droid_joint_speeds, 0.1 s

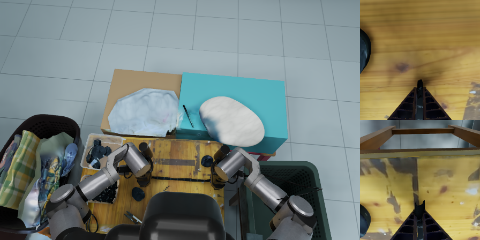R joints -41 -42 50 -91 -57 74 45, 338 -149 22, 0 10 -99, -100 -2 -1, 8. L joints -38 36 -45 -91 50 81 -47, 338 131 18, 0 -7 -100, 100 -1 0, 9. Camera 45 -21 1286, 42 2 -91, 6 -100 0

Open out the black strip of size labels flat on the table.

[-0.01, 0.08, 0.02, 0.11, 0.05, 0.00, -0.02, 1.00, 0.01, -0.01, -0.01, 0.04, -0.01, -0.04, 0.02, 1.00]
